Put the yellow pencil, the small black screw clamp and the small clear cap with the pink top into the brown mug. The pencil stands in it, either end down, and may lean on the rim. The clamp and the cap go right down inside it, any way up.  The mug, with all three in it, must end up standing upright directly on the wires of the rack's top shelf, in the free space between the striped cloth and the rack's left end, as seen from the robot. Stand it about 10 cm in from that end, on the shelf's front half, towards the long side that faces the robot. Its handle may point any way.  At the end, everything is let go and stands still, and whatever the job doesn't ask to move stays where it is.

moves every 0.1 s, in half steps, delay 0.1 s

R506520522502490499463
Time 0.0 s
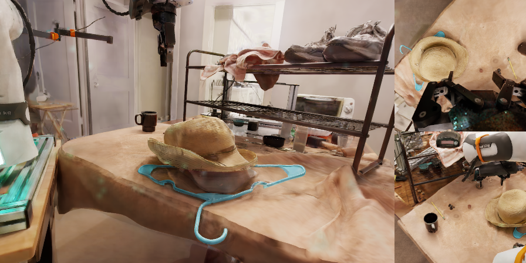C513 R472496423510599494468509594089e368395369

R511542542503480498463
R516560563506472499467
R514556555506476499476
R516560558506474499486
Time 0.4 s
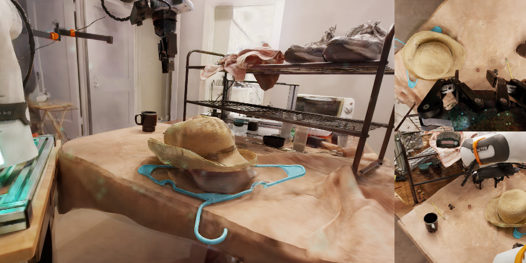C513 R473501428511599496461508592062e371394371

R519560563508470498495
R514546552506476499500
R513546553507476500500
R514544555509476499500
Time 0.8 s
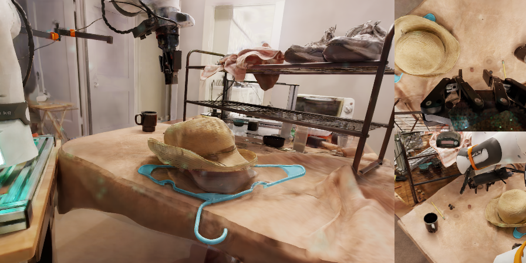C513 R475509435512599499450507586052e378394375

R516546563509474499500
R518552566509472499500
R519554568509472499500
R523554570509472499500
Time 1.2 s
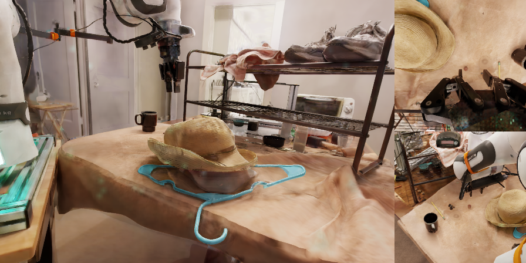C513 R477517442513599504440505580052e385394379

R523554570508472498500
R524554572508472498500
R524554572508472498500
R524554572509472499500
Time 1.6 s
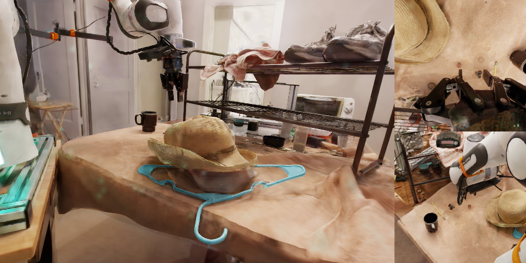C513 R479525451513599508430504571052e394396384

R525556571509472499500
R524556569509472499500
R526558568510472497500
R526560568510472497500
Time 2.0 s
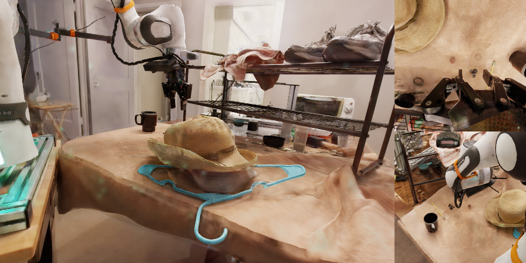C513 R480534459512598513421502561052e402399390

R525560566510472497500
R524562565508472498500
R523542547508480498500
R523540542508482498500
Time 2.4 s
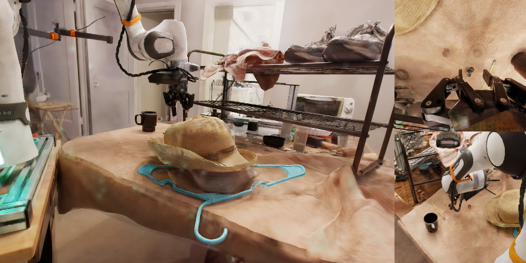C513 R482543467511598517413501550052e411404396

R524534537508482498500
R524532537508482498500
R520524530506488499500
R518522527506490499500
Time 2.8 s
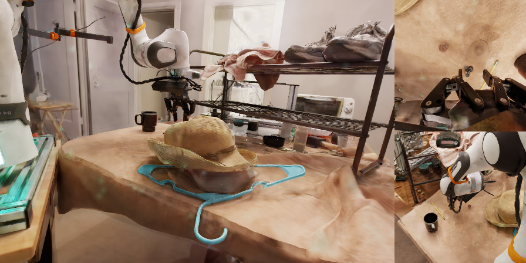C513 R483549471510598520410500543052e416408399

R517518525506490499500
R516516523506490499500
R518514522506490499500
R517514520505492497500
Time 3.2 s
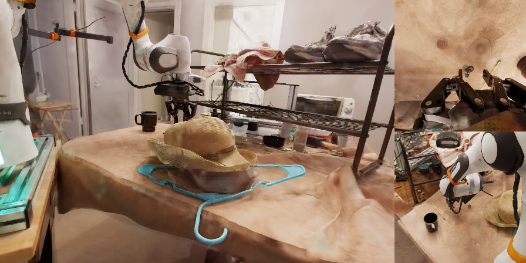C513 R484552474509597521408500538052e420410401

R517514520505492497500
R515514521505492497500
R513508518505494497500
R513504513505494497500
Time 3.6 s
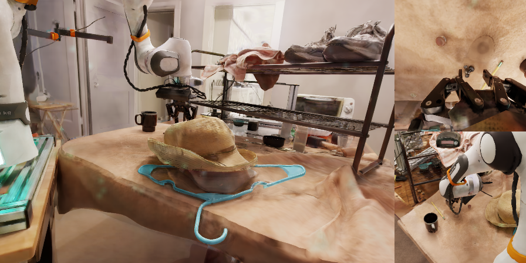C513 R484554475508597522407500536052e422412402

R513500511503496498500
R512496509
R512494509
R511496507
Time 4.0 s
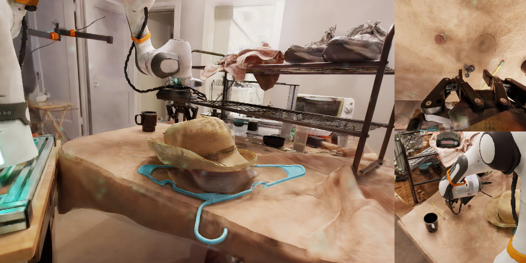C513 R485555476508597523406500535052e423413402

R508496505
R506500503
hold
hold
